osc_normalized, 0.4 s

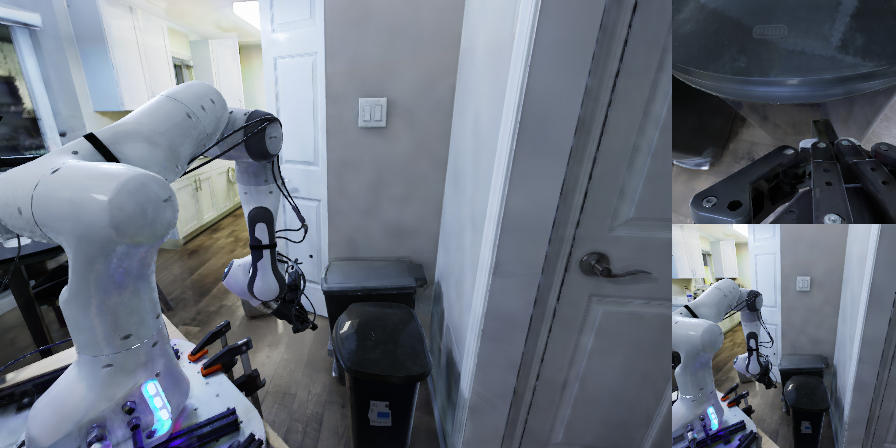R 510 143 -172, 60 -37 -71, -66 -74 -17, 0. Camera -63 -499 492, 69 64 -34, 68 -73 -1

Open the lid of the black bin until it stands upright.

[0.056, -0.073, -0.285, -0.016, -0.011, 0.006, 1.00]
